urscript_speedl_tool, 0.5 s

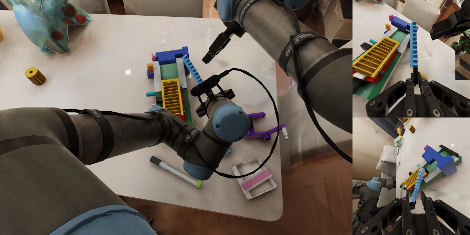R 57 567 515, -66 62 -42, 23 70 67, 36. L 70 649 410, -4 72 69, 87 -32 38, 14. Camera 758, -7 88 46, 100 8 0

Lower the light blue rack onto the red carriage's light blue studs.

speedl(in_tool([0.000, 0.000, 0.000, 0.00, 0.00, 0.00]), a=5) # right
rq_move(151) # right
speedl(in_tool([-0.019, -0.137, -0.056, 0.17, -0.57, 0.64]), a=5) # left
rq_move(255) # left
